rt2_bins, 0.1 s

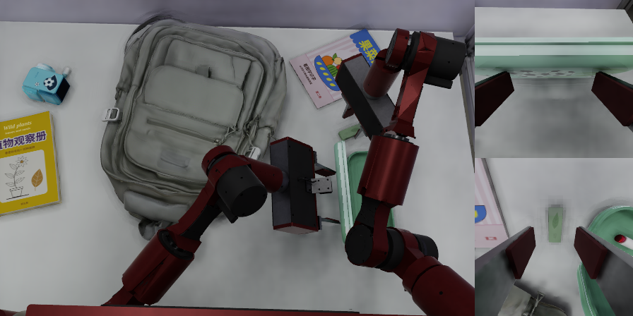R 496 -243 53, 1 -1 -100, -90 -44 -1, 45. L 326 -178 79, 3 -71 -71, -100 -4 -1, 92. Camera 73 -7 969, 35 1 -94, 3 -100 0

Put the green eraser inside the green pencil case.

0 129 127 125 128 128 126 128 128 128 128 128 128 128 1
